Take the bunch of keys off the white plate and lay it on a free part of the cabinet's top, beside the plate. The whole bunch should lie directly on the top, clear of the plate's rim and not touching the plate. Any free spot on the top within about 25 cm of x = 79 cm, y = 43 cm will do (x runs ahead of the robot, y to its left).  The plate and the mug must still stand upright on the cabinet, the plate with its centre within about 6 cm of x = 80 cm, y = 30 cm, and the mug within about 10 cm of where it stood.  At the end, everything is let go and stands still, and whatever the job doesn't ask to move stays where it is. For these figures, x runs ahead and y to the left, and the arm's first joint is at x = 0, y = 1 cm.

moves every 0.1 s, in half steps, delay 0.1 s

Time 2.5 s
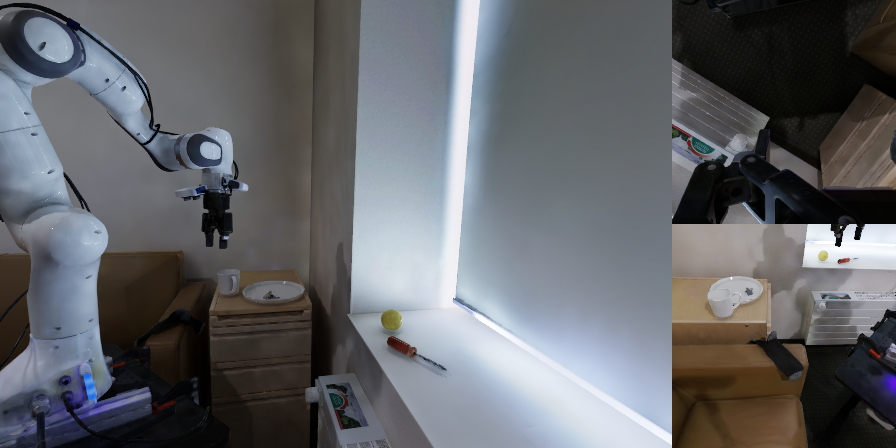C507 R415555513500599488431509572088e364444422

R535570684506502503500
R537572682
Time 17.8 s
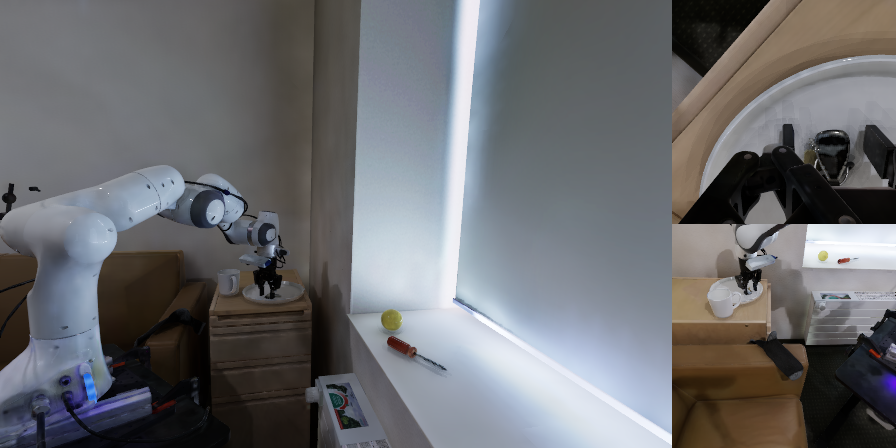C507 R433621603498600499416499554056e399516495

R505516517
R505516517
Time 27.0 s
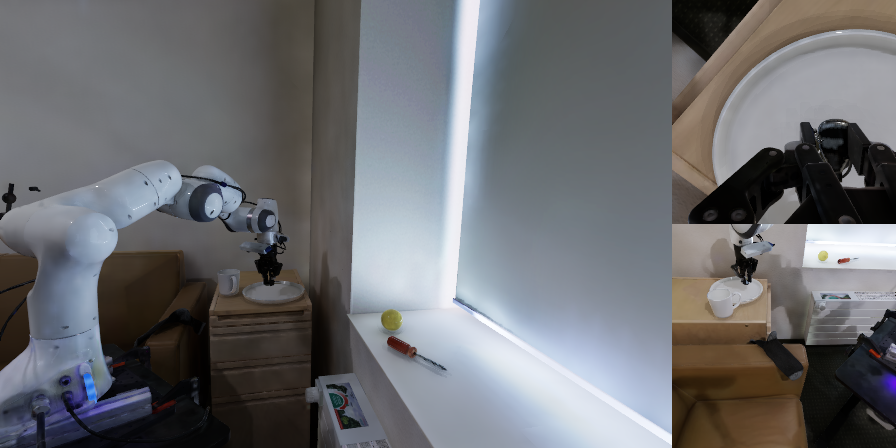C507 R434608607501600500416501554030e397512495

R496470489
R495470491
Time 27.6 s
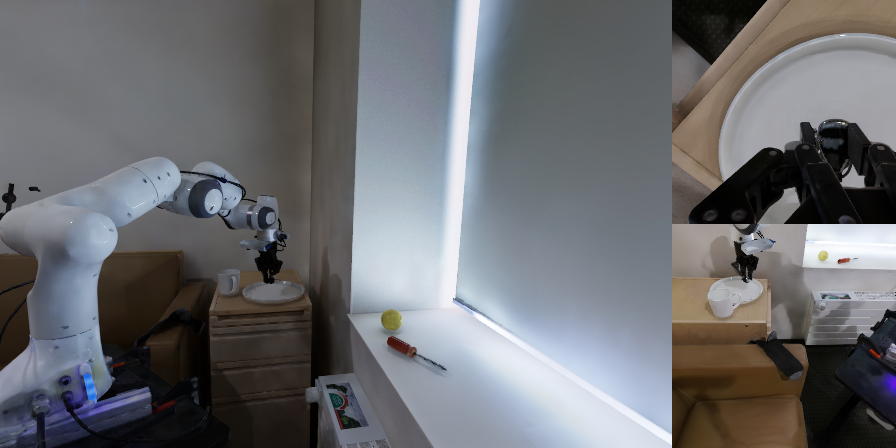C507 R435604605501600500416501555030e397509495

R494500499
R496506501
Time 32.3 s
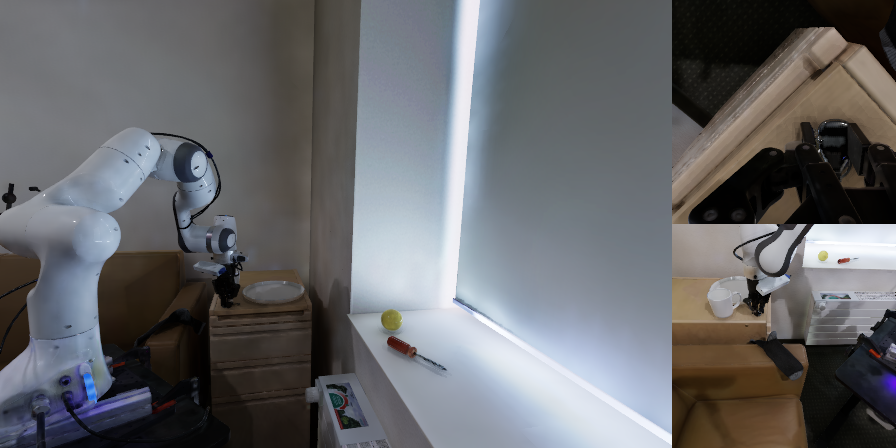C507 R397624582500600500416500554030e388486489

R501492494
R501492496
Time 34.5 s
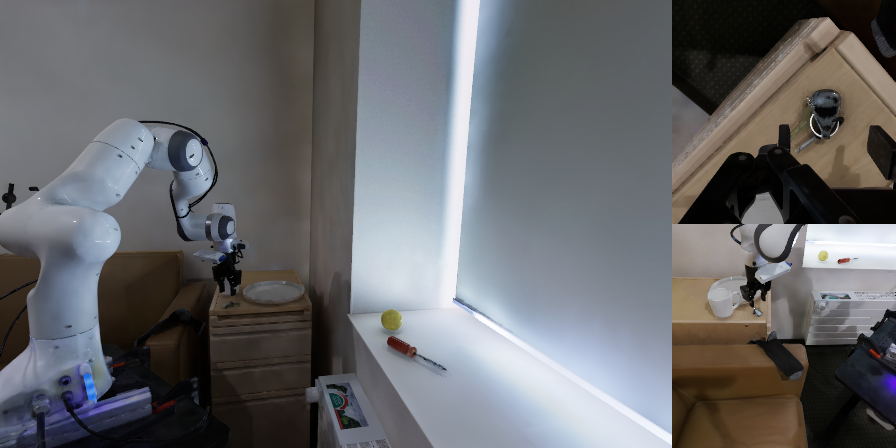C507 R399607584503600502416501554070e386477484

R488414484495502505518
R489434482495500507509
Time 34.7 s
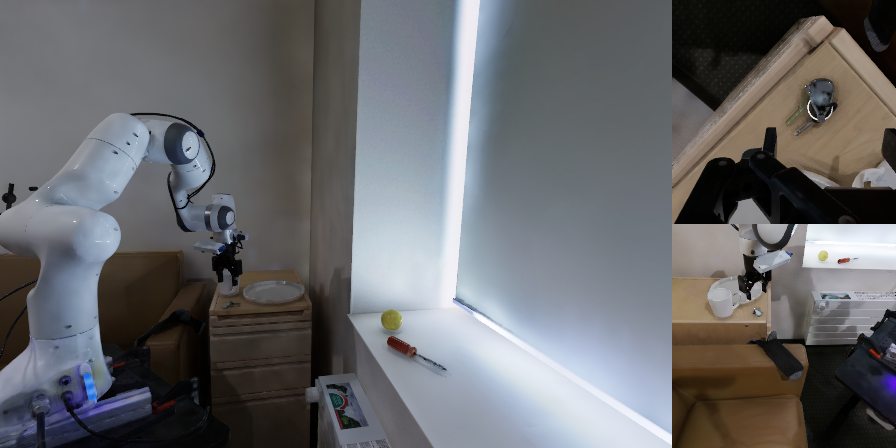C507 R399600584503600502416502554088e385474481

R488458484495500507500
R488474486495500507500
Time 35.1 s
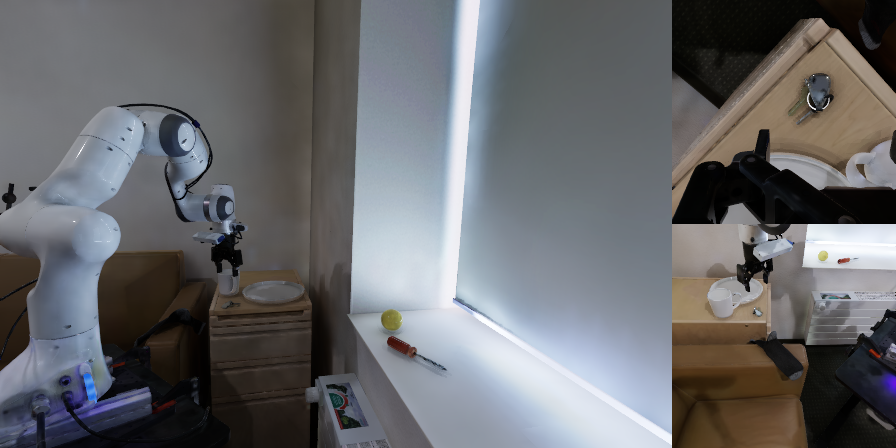C507 R399594583504600501416502555088e384470479

R487498490497500508500
R487498490497500508500
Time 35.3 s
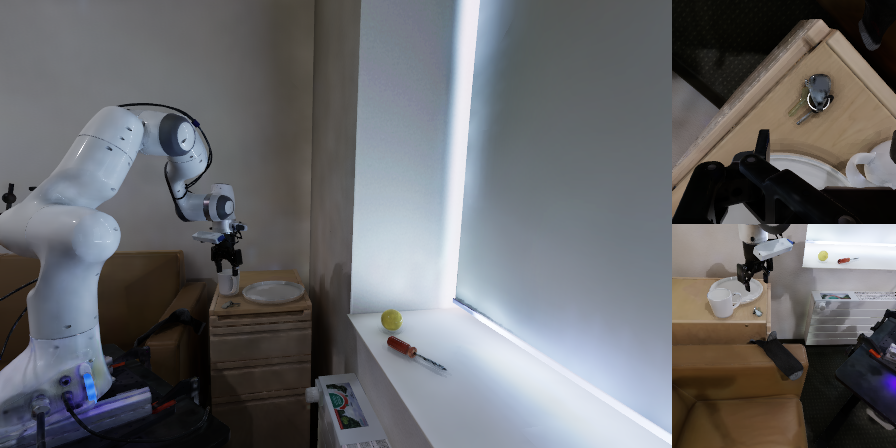C507 R399594583503600501416502555088e384470479

R487498492497500508500
R489496494497500508500
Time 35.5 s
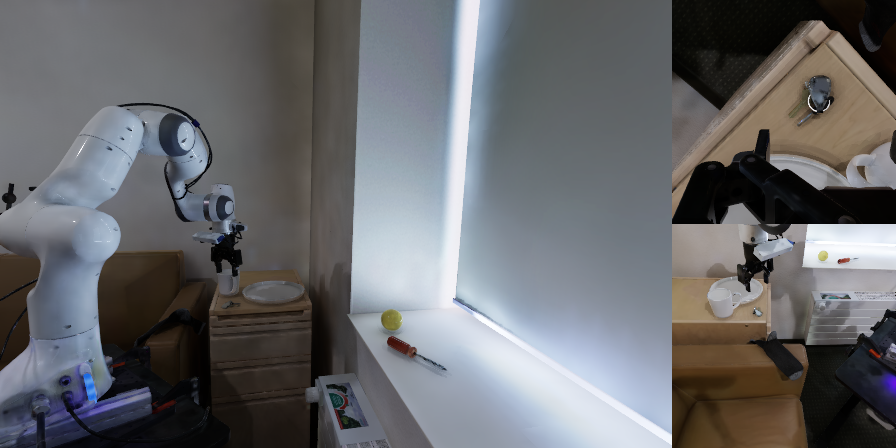C507 R398594582503600501417502555088e384470478

R491496494497498506500
R496496497
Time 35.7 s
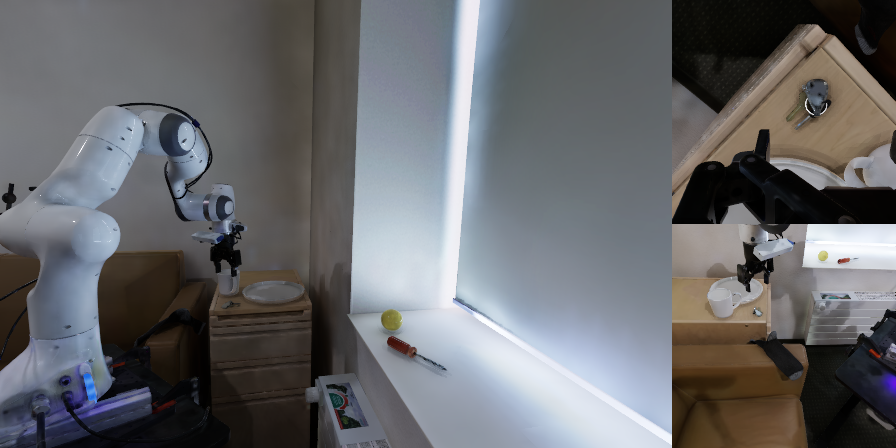C507 R398594582501600500417501556088e385470478

R498498498
hold
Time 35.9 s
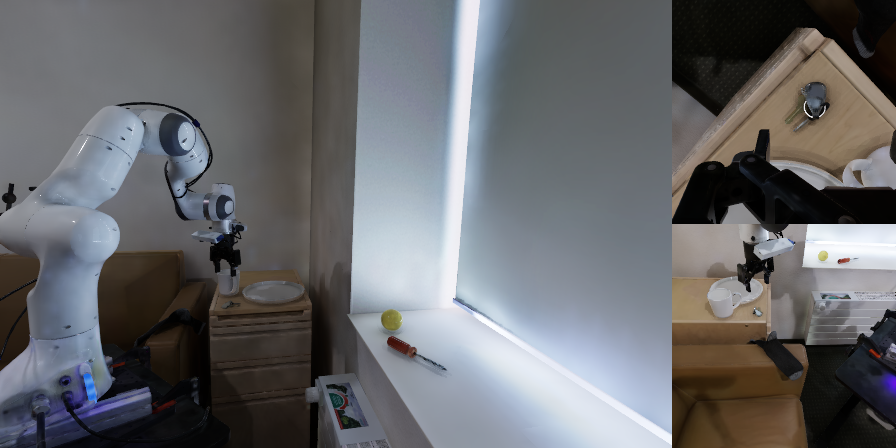C507 R397594582500600500417500555088e385470478

hold
hold
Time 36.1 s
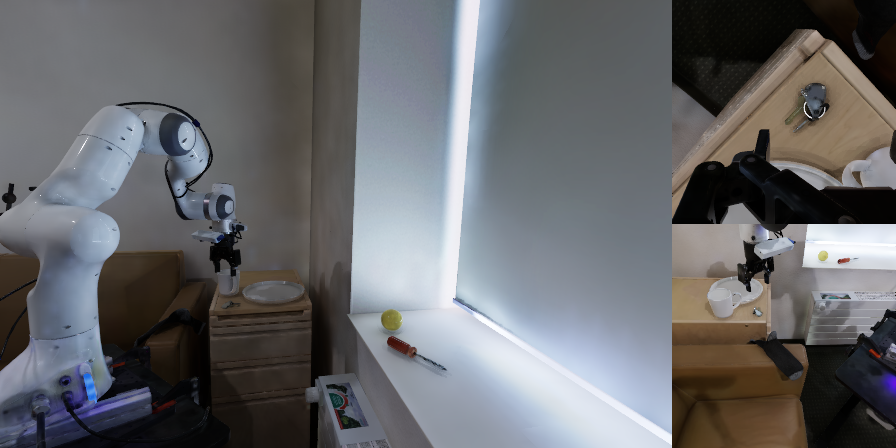C507 R397594581500600500416500555088e385470478

hold
hold
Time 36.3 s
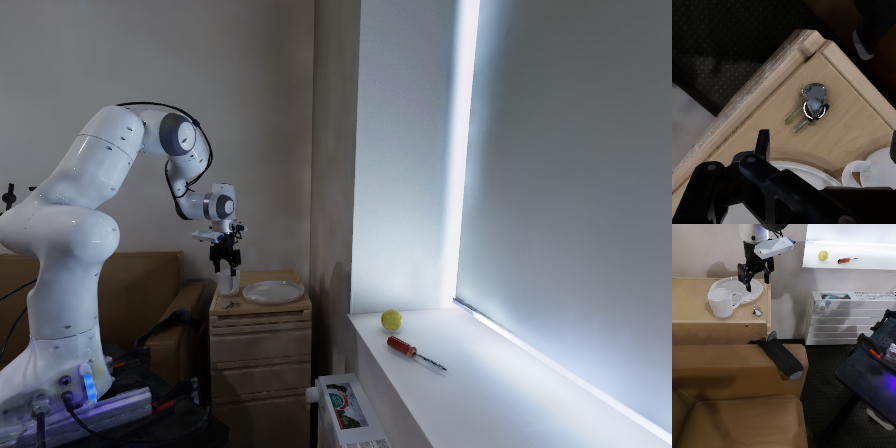C507 R397594581500600500416500554088e385470478

hold
hold
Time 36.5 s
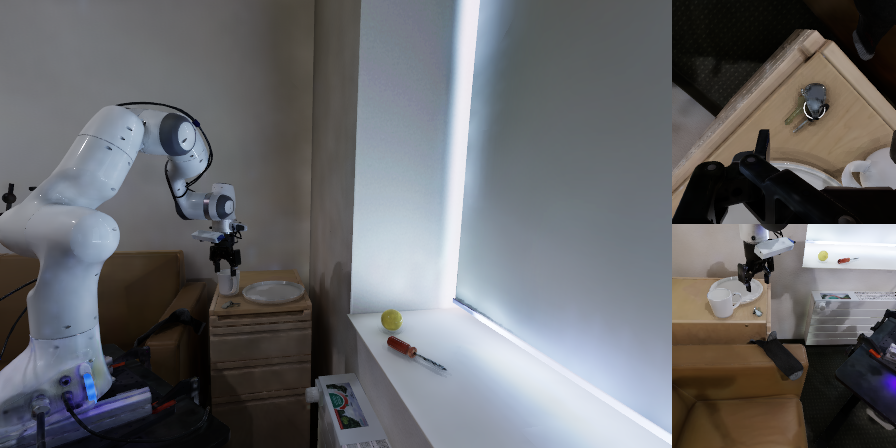C507 R397594581500600500416500554088e385470478

hold
hold
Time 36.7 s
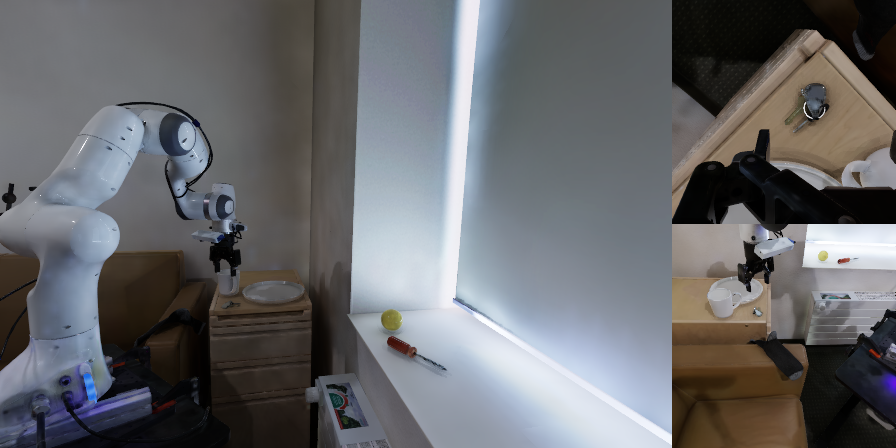C507 R397594581500600500416500554088e385470478

hold
hold
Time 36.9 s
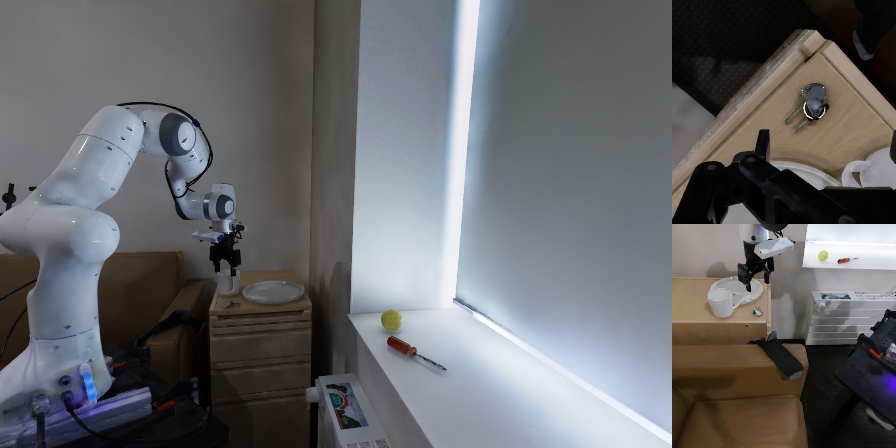C507 R397594581500600500416500554088e385470478

hold
hold
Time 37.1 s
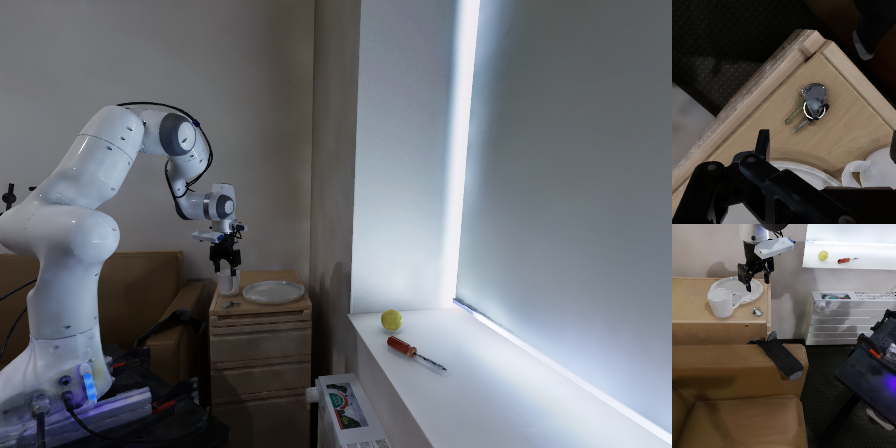C507 R397594581500600500416500554088e385470478

hold
hold
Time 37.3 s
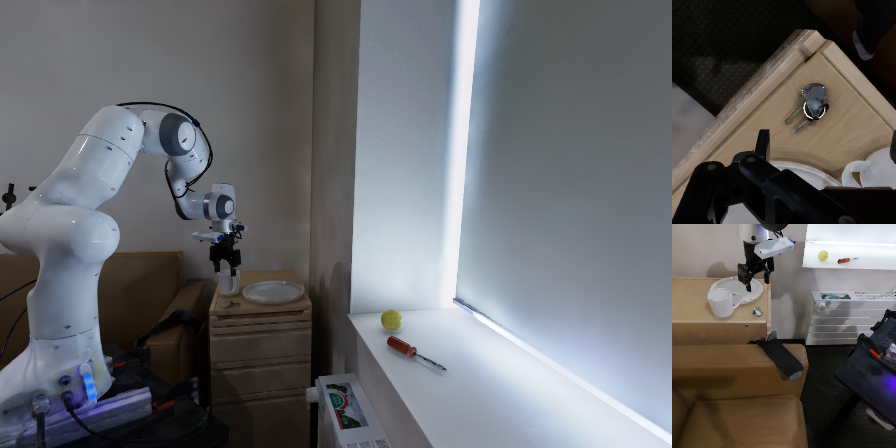C507 R397594581500600500416500554088e385470478

done
